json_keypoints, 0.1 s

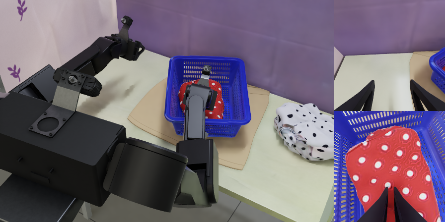R 740 -85 60, 66 18 -73, 16 -98 -10, 9. L 810 192 162, 88 -15 -46, -17 -98 0, 55. Base. Camera -348 -442 1027, 68 30 -66, 41 -91 0
{"right": {"points": [660.7, -106.4, 146.8, 738.1, -70.5, 61.2, 742.8, -98.7, 58.4]}, "left": {"points": [704.7, 210.4, 216.7, 803.5, 155.1, 162.0, 816.4, 228.6, 161.9]}, "base": [0.0, 0.0, 0.000]}

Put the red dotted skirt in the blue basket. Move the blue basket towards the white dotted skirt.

{"right": {"points": [660.6, -106.5, 146.7, 735.1, -52.1, 63.0, 745.8, -117.4, 56.5]}, "left": {"points": [704.7, 210.3, 216.7, 803.4, 154.5, 162.0, 816.4, 229.2, 161.8]}}
